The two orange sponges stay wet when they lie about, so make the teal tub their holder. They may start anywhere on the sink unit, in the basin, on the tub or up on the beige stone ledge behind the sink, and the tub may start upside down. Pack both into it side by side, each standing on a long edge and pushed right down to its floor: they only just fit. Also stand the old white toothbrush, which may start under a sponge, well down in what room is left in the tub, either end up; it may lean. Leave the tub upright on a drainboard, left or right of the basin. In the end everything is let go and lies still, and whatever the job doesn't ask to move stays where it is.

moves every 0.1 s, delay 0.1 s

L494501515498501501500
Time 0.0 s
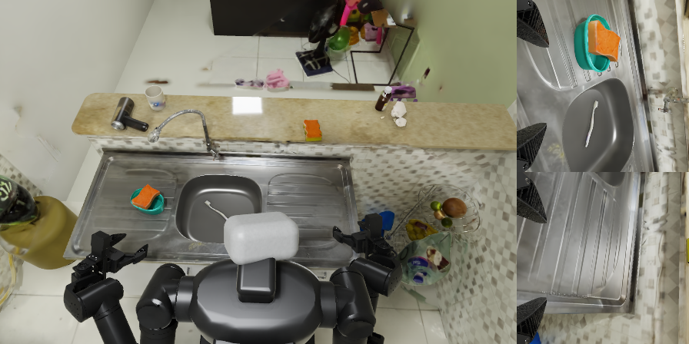C555 R583784387479560577597505523092e567770270 L388779370532557576592501460092e419761260

L489502531495503502500
L485501547493505504500
L482501554492505505500
L481501558492506505500
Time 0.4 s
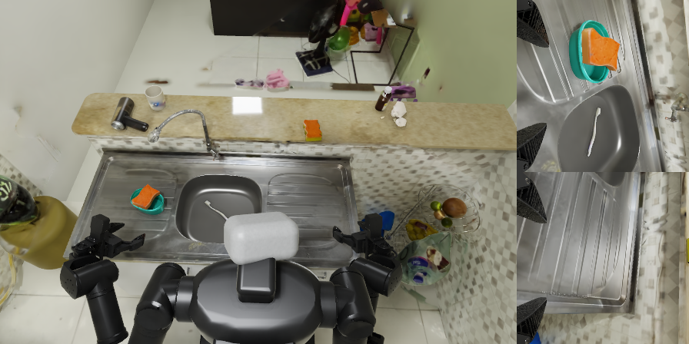C555 R583784387479560577597505523092e567770270 L383781383533564570590501457092e404759271

L481502557492506504500
L483502549493504504500
L486501542494504503500
L493501523496502501500
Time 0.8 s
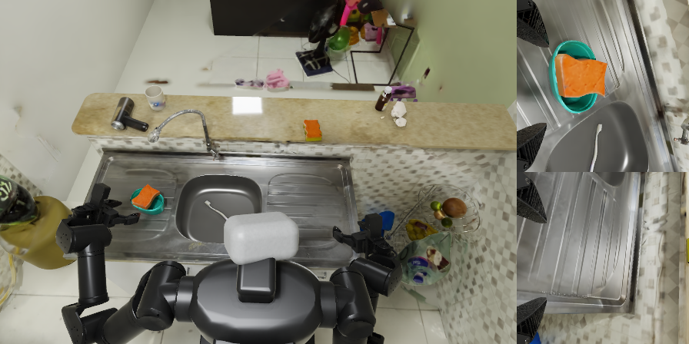C555 R583784387479560577597505523092e567770270 L374781404534573560587500451092e386751291

L497500507
hold
hold
hold
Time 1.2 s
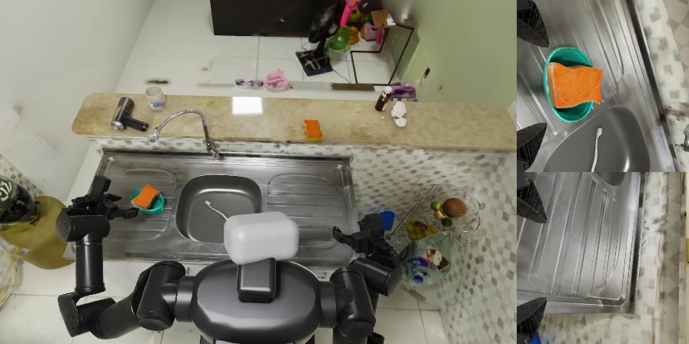C555 R583784387479560577597505523092e567770270 L373782408534574558586500450092e383748297

L502502502
L503505504
L506511508
L509517512
L512522515500499500500
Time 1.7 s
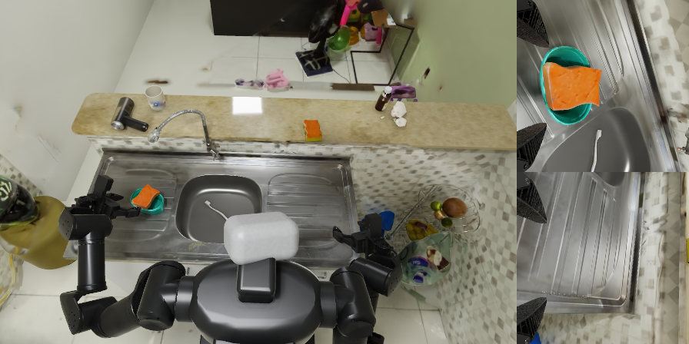C555 R583784387479560577597505523092e567770270 L374785410533574558587500450092e383749299

L513524517
L513521515
L510517512
L506511508
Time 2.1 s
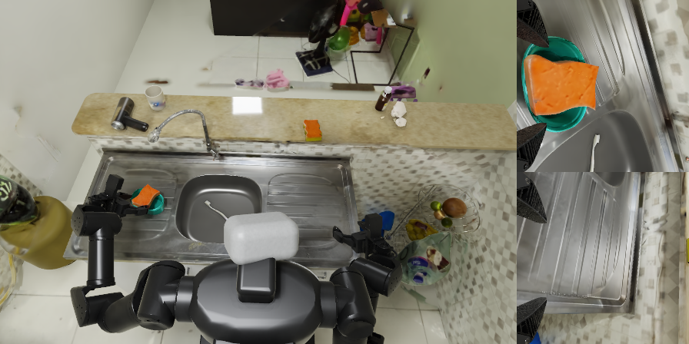C555 R583784387479560577597505523092e567770270 L378793417533574558587500451092e386752303

L504507504
L502503502500500500460
L501502501500500500460
L501501501500500500460
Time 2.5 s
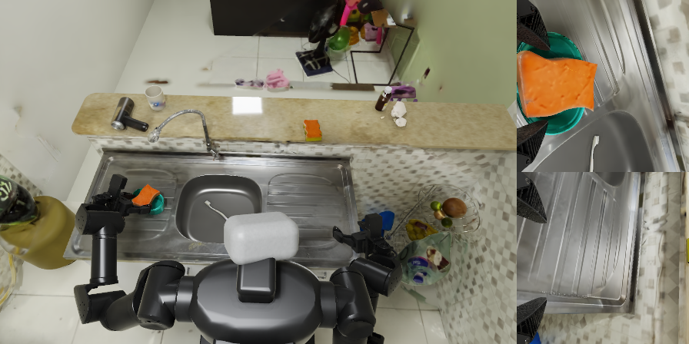C555 R583784387479560577597505523092e567770270 L379795418533574558587500451078e387752304

L500501500500500500468
L500501500500500500471
L500501500500500500471
L500500500500500500471
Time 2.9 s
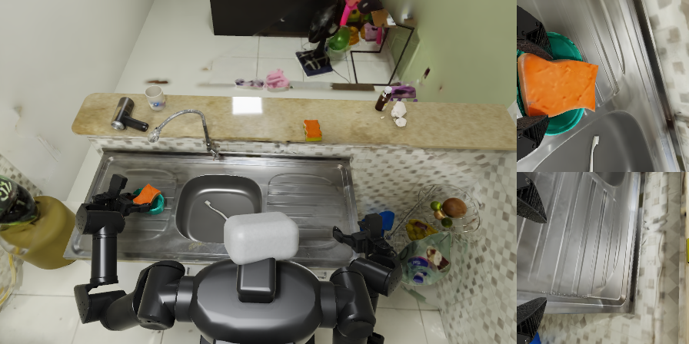C555 R583784387479560577597505523092e568769270 L379795419533574558587500451067e387752304

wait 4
R499499502500498498500 L501490500500500500506
R499498505501496496500 L501480500
R497495511501492491500 L514474505502500496500
R495494516501489488500 L529475509503500493500
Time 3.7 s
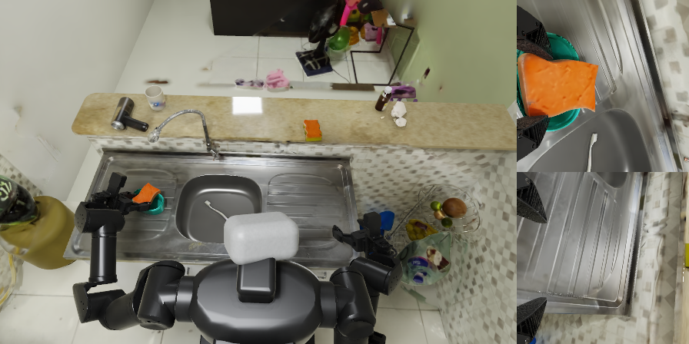C555 R582783389478560577596500527092e571769271 L381791419534574558587499451067e387752305

R493490522503485484500 L547483512503500490500
R493490524503483482500e548485509 L557489514503501488500
R493490524502482481500e551482514 L563495513503501489500
R493490524502482480500 L563498512502501491500
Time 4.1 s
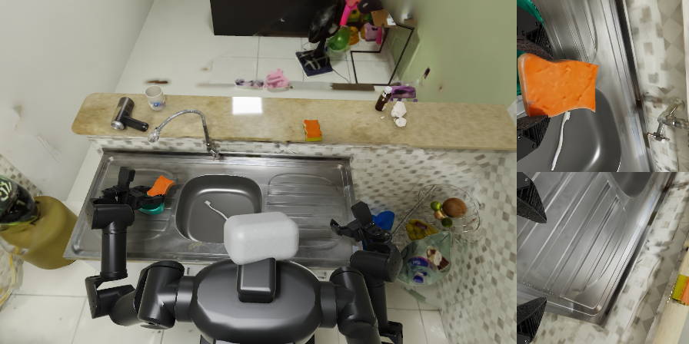C555 R580779396476562575588480544092e584766273 L396785423542567561587490451067e391756309

R492489525502483481500 L566500511501502492500
R492489525502482481500 L565501511500502493500
R493489525503482481500 L565502510500502494500
R494490525503483481500 L564503509499502496500
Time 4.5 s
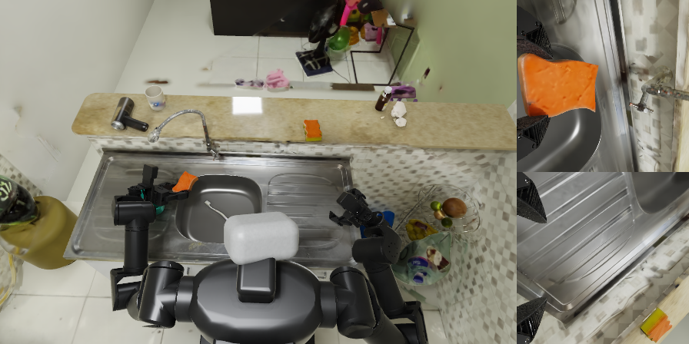C555 R576774406475565571564456563092e602757283 L421786429550561561585481450067e403763315

R494490525502483481500 L565504508499502497500
R494489525502482481500 L566503508499502498500
R494488525503482481500 L566505507499502500500
R495488526503483481500 L565505507499503501500
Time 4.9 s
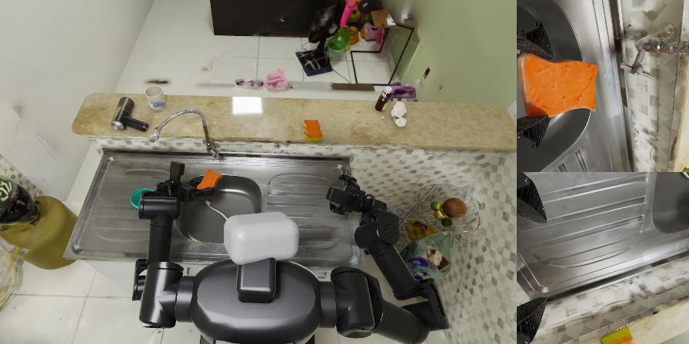C555 R573770416475569568531439573092e613747295 L446788433553560560583477450067e416767321

R495488526503483481500 L566506506499503502500
R496488526503483481500 L565508506499502503500
R496488526503484481500 L565508505498502504500
R495487527503484481500 L561508504498502504500e532495515
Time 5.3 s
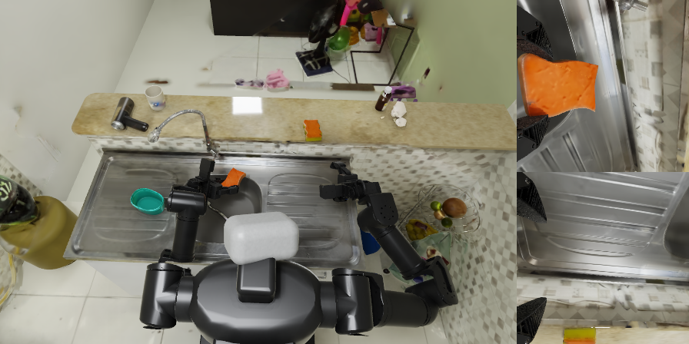C555 R570765428477572565489431572092e619736309 L474792438551564558583480449067e433768329

R494486527503483481500 L557507504500502504500e528494513
R495486527504483481500 L551509503500502505500
R495486527504483481500 L547507502500502505500
R495486527503483482500 L542506502500501505500
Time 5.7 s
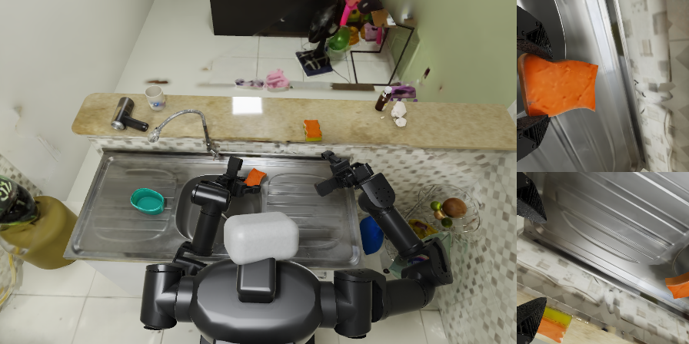C555 R567760438482575564452436560092e617731322 L496796441547568557584485448067e444765334

R495485528503484482500 L540507504500501505500
R495485528503484481500 L542508504500501506500
R493485527503483481500 L543510504501501507500
R494485527503484482500 L544511504501501507500
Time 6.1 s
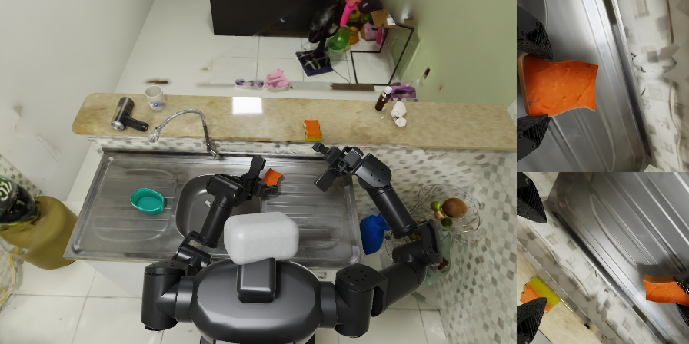C555 R564756448486576563422452541092e612726335 L514798443542571556585492447067e448760342

R494484528504484482500 L541516503500501507500
R494484528504483482500 L536519504501501507500
R494485527503483482500 L518522502501501505500
R495485527503484481500 L503524500500501503500
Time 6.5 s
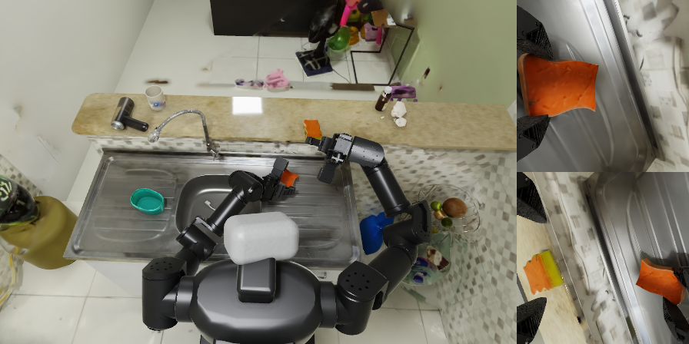C555 R560751459490576565405474516092e604717348 L530804445537573557585498447067e450751352

R495486524503486484500 L498519500e494496505
R495487520502487486500 L498512500e492495507
R497491514501492490500 L494506503
R497492509501495494500 L496503501
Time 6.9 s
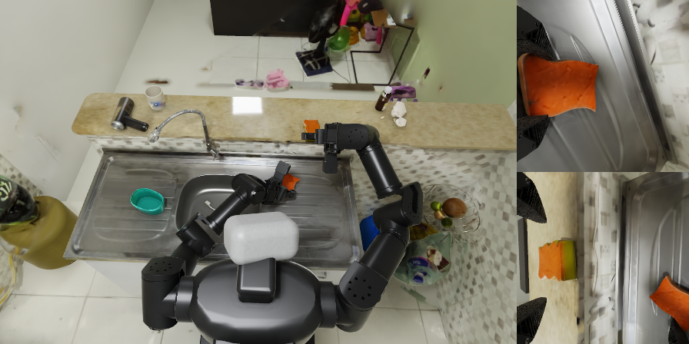C555 R558746468494575566400496495092e596708357 L531810445537574556584499446067e449750354

R500498504501497497500 L498501500
R501499501 Le496497503
Le496497503
L497501502
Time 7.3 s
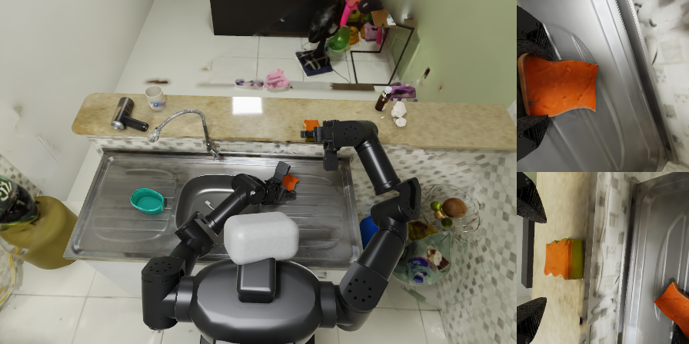C555 R557745469494574567400500491092e595705358 L531811444537574556584499446067e448749354

hold
hold
hold
hold
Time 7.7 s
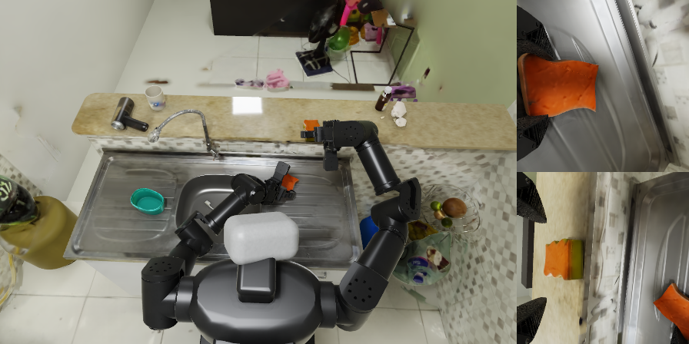C555 R558745469494574567400500491092e595705358 L530811445536574556584500446067e448749354

hold
R500503502 L500500500500500500526
R500505504 L500500500500500500526
R499512510499501500500 L499498498500500500520
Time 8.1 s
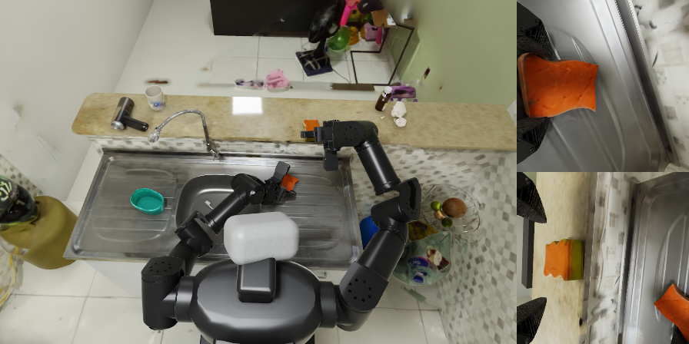C555 R558745470494574567400500491092e595705358 L530811445536574556584500446071e448749355

R498517514 L498495497500500500508
R498520517 L491483487501501501500e479500502
R499521520 L483471479e469502501
R499519517500501500500 L474468486505510504463
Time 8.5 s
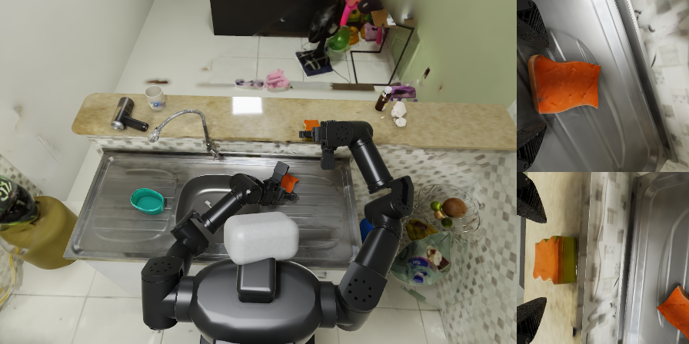C555 R557753476494574567400500492092e590706361 L527806441536575556584500446092e442749355

R500515513 L471470492508517505463
R500510509 L464472499511520507469
R500505506 L463473500512523508486
R499500503500500500460 L461475501512523510500
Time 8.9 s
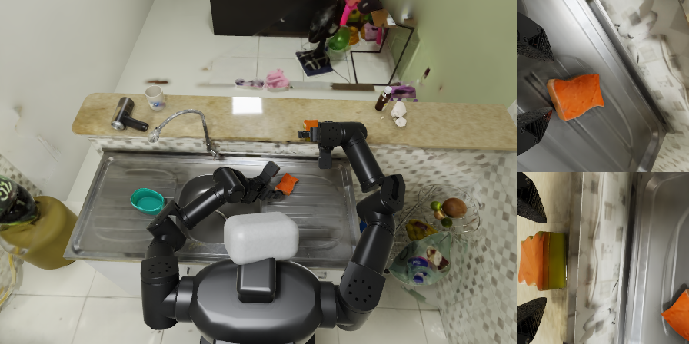C555 R557759481495575566400500493092e585706363 L516794437544571554568513428057e423743357

R499499501500500500460 L461475501512523510500
R499499501500500500460 L463475500512523509500
R499499501500500500468 L461476500511523509500e455467490
R499500500500500500477 L461477498511523509500
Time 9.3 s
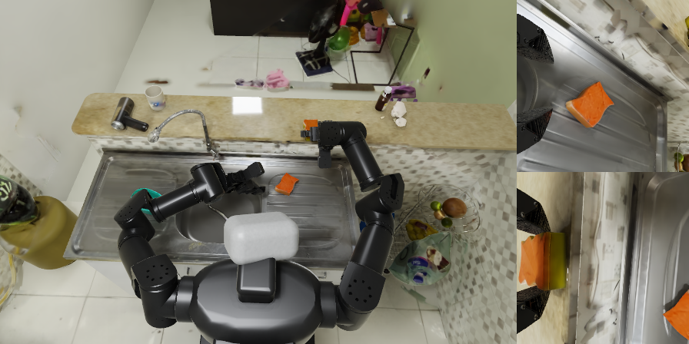C555 R557759481495574567400499493061e584706363 L501783437553569549536533413056e402728356

R500500500500500500477 L462477499511522509500
R500500500500500500477 L461478499511522509500
L461477500511522509500
L459478501511522509500
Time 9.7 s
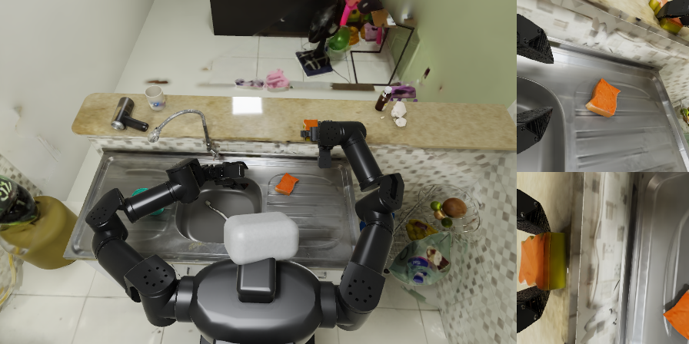C555 R557759481495574567400500493061e584706363 L487773435560569540500550413056e388717349

L460477502511522508500
L459477503510521508500e488493488
L459476504511521508500e494496493
L464476505510519507500
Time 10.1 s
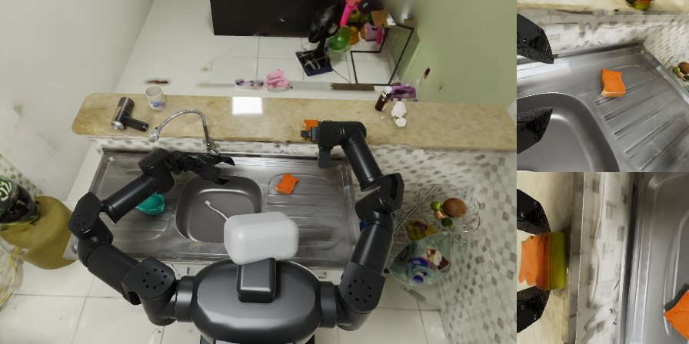C555 R557759481495574567400500493061e584706363 L471763433563572529464560429056e382711343

L466479505509517507500
L478483505507512504500
L487489505504507502500
L495495502502503501500
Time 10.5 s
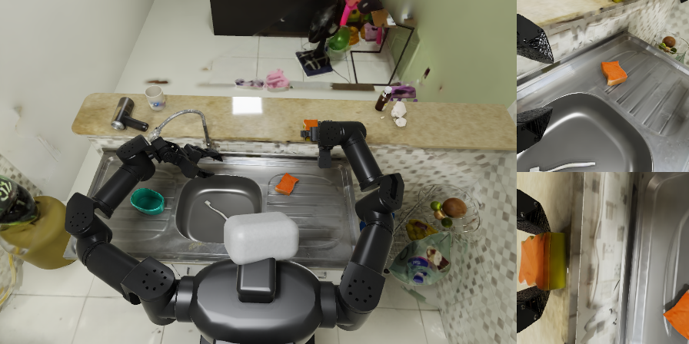C555 R557759481495574567400500493061e584706363 L459756434563574522445563446056e382709344

L499498502
hold
hold
hold
R499489500500500500506
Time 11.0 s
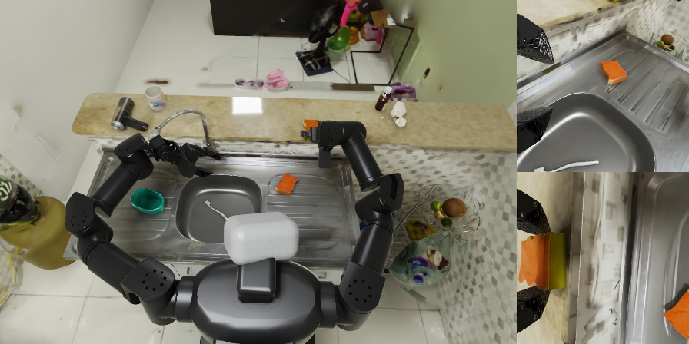C555 R557759481495574567400500493061e584705363 L459755434563574522444564447056e382709344

R499479500 L501500500
R486471489499498503500
R473471477498496506500
R461477467497494510500
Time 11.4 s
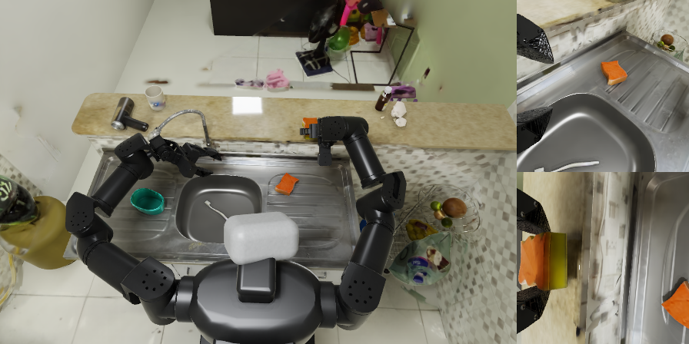C555 R553751477492576565400497492061e585704363 L459755434563574522444564447056e382709344

R454486460495494512500
R450494460494493512500
R447497461494492513500
R446501464493492513500
